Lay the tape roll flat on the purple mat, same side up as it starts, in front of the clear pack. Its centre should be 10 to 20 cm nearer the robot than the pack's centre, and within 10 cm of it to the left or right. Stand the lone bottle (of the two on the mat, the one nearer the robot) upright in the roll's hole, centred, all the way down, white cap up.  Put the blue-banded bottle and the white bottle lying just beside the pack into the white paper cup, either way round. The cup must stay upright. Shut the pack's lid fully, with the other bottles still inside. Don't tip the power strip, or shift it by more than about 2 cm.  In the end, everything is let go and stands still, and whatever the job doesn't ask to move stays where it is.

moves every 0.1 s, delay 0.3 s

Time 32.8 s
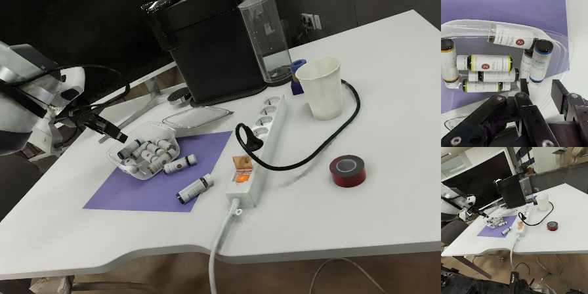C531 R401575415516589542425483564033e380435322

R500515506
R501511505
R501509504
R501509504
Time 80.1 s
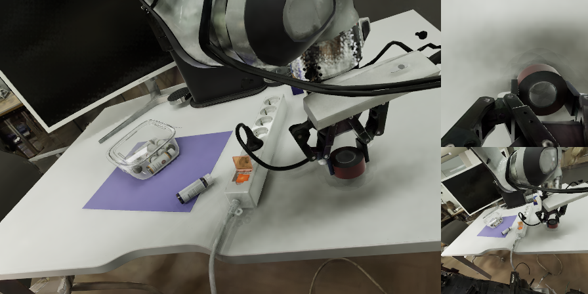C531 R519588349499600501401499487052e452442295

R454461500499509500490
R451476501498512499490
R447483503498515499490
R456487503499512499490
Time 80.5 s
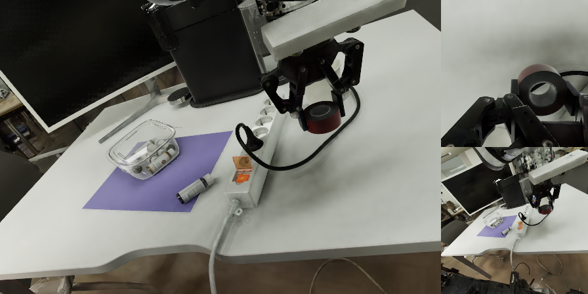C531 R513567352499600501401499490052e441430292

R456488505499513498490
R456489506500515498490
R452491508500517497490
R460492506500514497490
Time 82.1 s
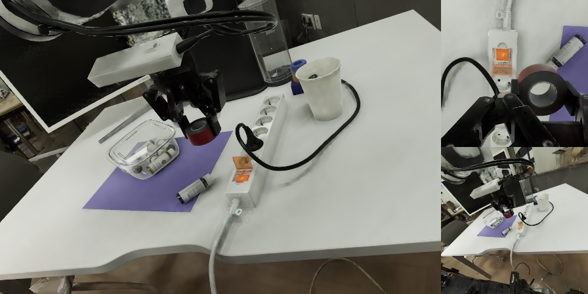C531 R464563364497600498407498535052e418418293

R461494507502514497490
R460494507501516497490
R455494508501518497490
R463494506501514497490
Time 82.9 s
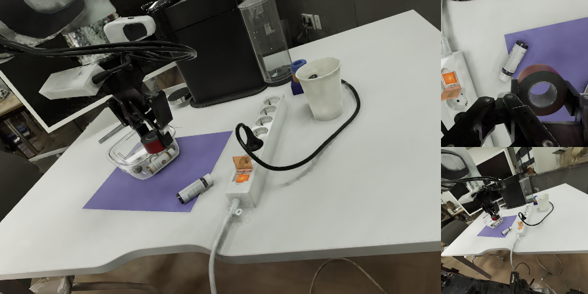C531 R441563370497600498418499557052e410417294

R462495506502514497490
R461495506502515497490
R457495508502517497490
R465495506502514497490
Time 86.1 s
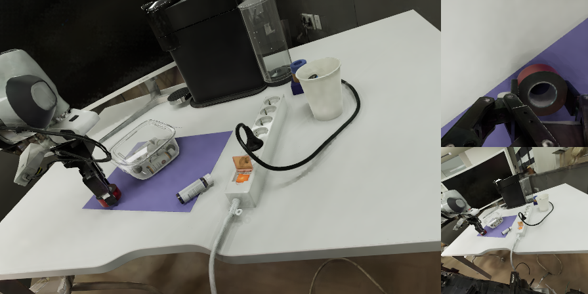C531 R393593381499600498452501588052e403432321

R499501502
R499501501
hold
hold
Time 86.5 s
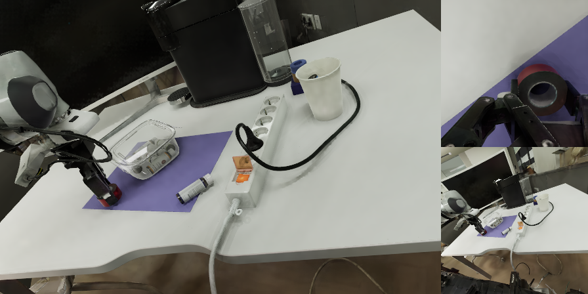C531 R393593382499600499452500588052e403433322

hold
hold
hold
hold
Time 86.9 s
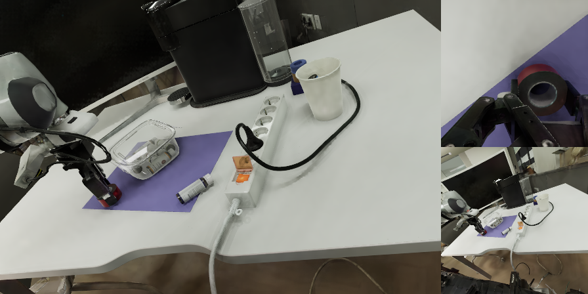C531 R393594382500600500453500588052e402433322

R500500500500500500514
R500500500500500500512
R500500500500500500512
R500500500500500500505
hold
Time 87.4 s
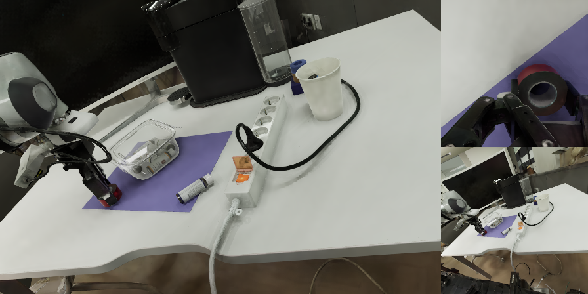C531 R393594382500600500453500588055e402433322

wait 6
R500483500
R500466500
R506445498499500501500
R514429493497500502500
R529436486496499505495
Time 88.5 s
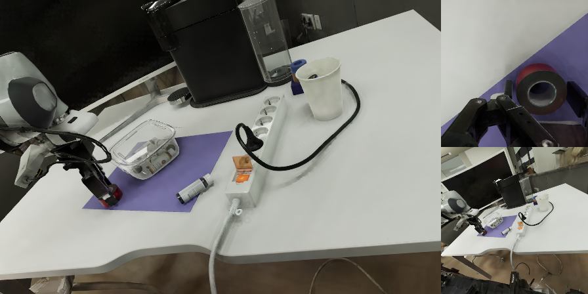C531 R393593383500600501453499588064e403432321

R541451479495498506495
R548469473494498508500
R534484475495497507500
R531493478494497508500
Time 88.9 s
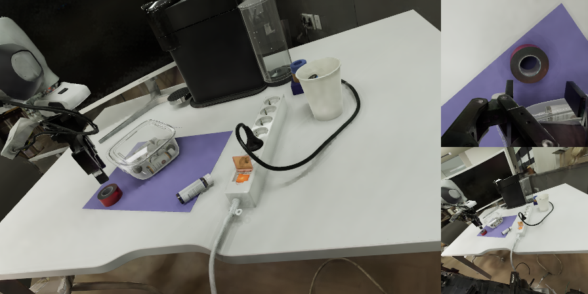C531 R399576385497600500454499589059e405425311

R529496480494497509500
R533497481494498511500
R526496487495498509500
R529497490496498510492
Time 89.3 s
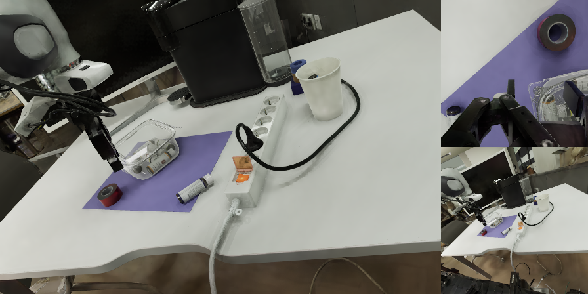C531 R412574380491600495454500589059e410422305

R530498491495498511492
R534500491495498513495
R527500493496498511500
R530501494496498511500
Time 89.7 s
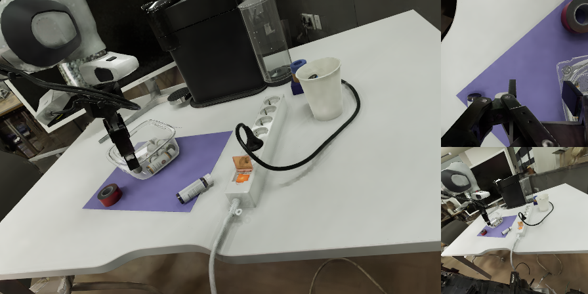C531 R422573377486599492454501589054e414422304

R530502494495498512500
R535501493495498513500
R526500496497498512500
R529501496497499512492
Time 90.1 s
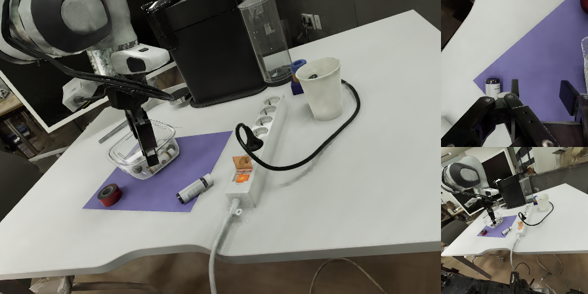C531 R433573374480597488454502589052e420424304

R529501496497499513492
R534501495496499514495
R526501498497498512500
R518514497498498512500
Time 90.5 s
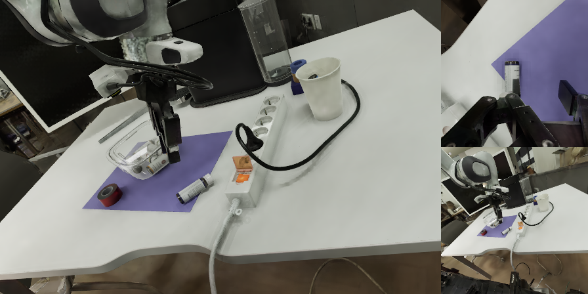C531 R445574371473595483454503589046e426428305

R509526497499498511500
R503529497499498510500
R496529497499498508500
R493525499500498506500
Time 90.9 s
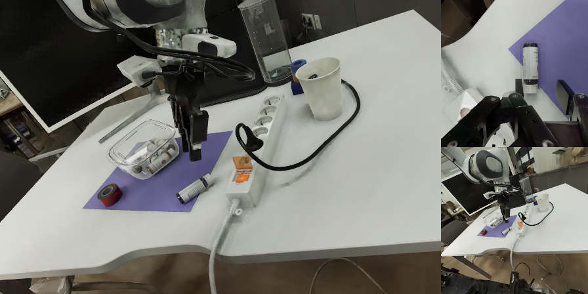C531 R455576369467592480454503589043e433433307

R491520501501498505500
R492513503502498503500
R493511503502498503500
R494509503502498502500
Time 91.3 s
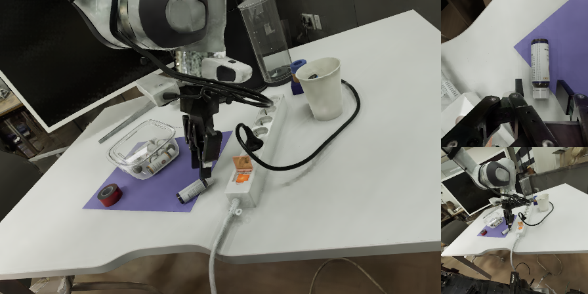C531 R454586366462590477454503589043e438439310

R494508503502498502500
R494508503502498502500
R493509502502498502500
R493509502502498502500
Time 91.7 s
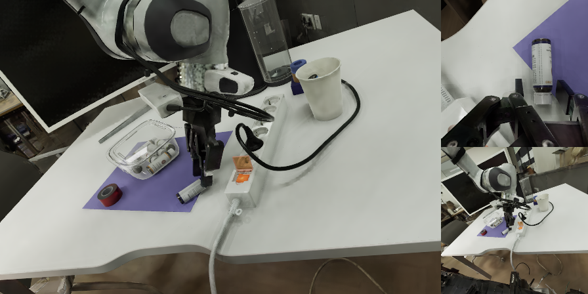C531 R454589366461589477454503589043e439441312

R494508501502498502500
R495505501502498502500
R496502501502498502500
R496500502502498502500
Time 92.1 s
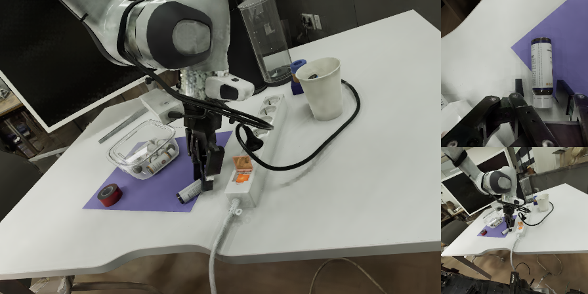C531 R453592366461589478454502589043e440442312

R497499502502498502500
R497499502
R497499502
R497499502
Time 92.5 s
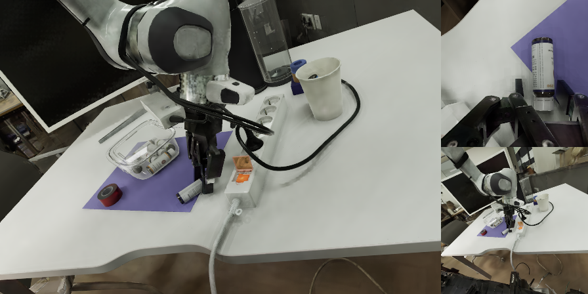C531 R452593366461589478453502588043e440443313

R498499501
hold
hold
hold
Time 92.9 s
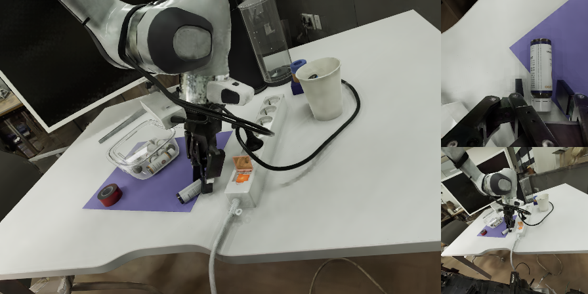C531 R452593366460589478452500588043e440443313

hold
R500499500500500500460
R499499500500500500460
R499499500500500500460
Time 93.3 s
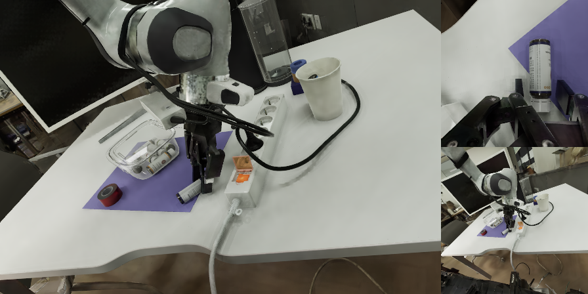C531 R452593366460589479453500588043e440443313

R499499500500500500469
R500499499500500500477
R500499499500500500477
R500499499500500500477
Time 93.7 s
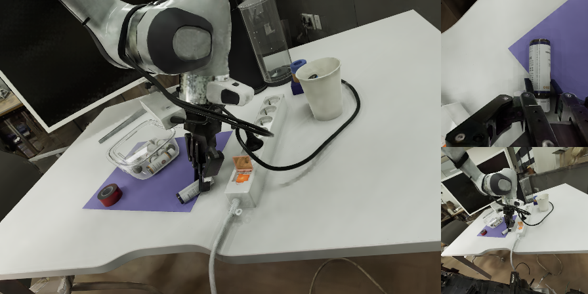C531 R452593366460589479453500588023e440443313

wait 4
R502483501
R503467502
R496447503501503494490
R488431503502506489490
R475425502502509483490
R464424500502511479490
R456435500503513476490
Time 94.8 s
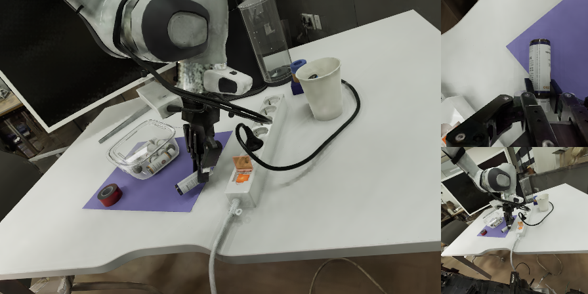C531 R453586369461590481454499589023e437439311

R452446499504514475490
R452462498504514475490
R455473498504514475490
R468484497503511481490
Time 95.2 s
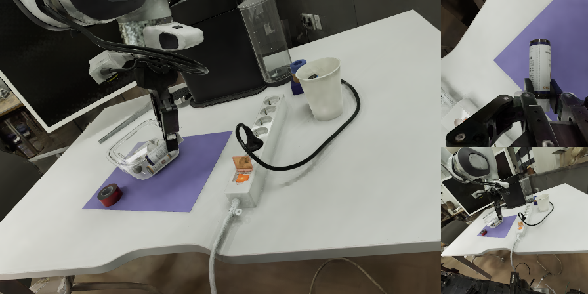C531 R442565373479597488464504593023e419423301

R469490500503510482490
R469494503504511481490
R475497505503509483490
R468497507504510483490
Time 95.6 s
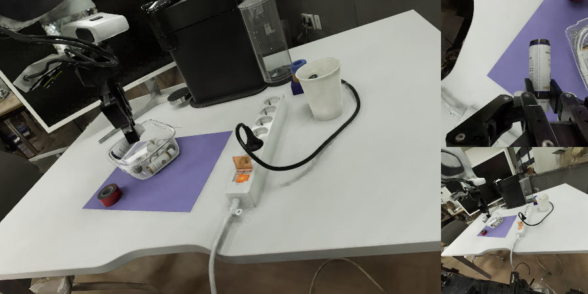C531 R430558374496600492474507596023e406416294

R464497510505510482490
R471496509505509484490
R467500510505509483490
R466504511505511482490
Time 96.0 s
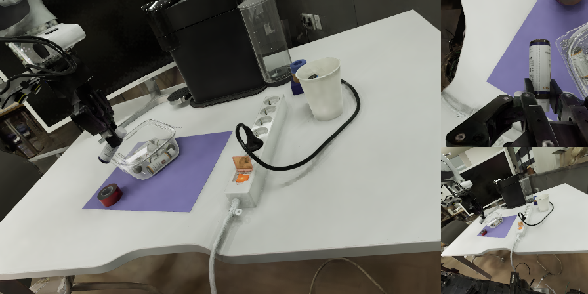C531 R421558375511599494484508598023e401415292

R473505509504509484490
R475516510503509485490
R480523512503508486490
R484528514502508487490
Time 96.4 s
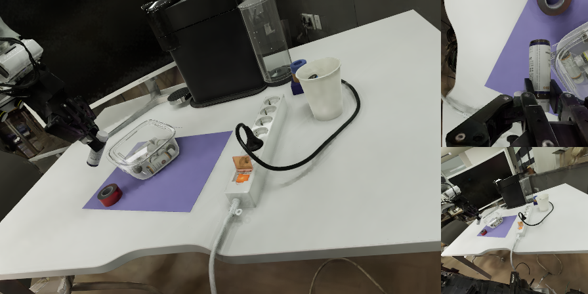C531 R409558377529596497494505600023e397415294

R485529515502507489490
R489527515502506491490
R493524515502505493490
R496520513502504494490
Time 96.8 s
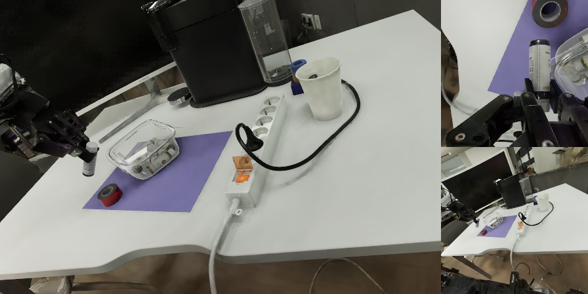C531 R403563378540592497501503600023e396418300

R499516512501503495490
R499514512501502495490
R499513511502502495490
R498513511502502495490
